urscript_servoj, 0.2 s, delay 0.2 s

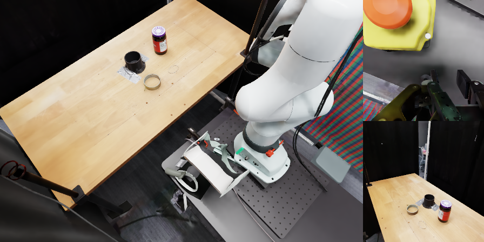R joints -35 4 -24 -170 12 164 -9, 118 -233 24, -8 15 -99, 89 47 0, 32. Camera -88 427 913, 36 -29 -89, -64 -77 -1
servoj([-0.6167, 0.0782, -0.4252, -2.9703, 0.2046, 2.8664, -0.1609])
rq_move(161)

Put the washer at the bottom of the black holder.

servoj([-0.6725, 0.1240, -0.4300, -2.9327, 0.2987, 2.8534, -0.1909])
